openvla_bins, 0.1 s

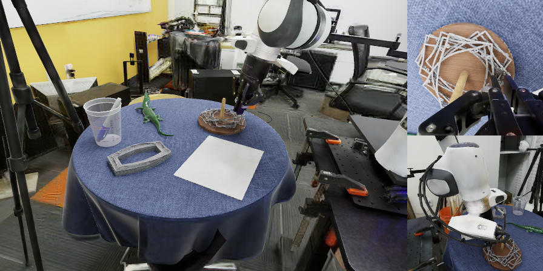R 110 -81 741, -27 81 53, 46 59 -66, 14. Camera 378, 6 -85 -52

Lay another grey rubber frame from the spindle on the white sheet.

127 130 129 128 128 128 39
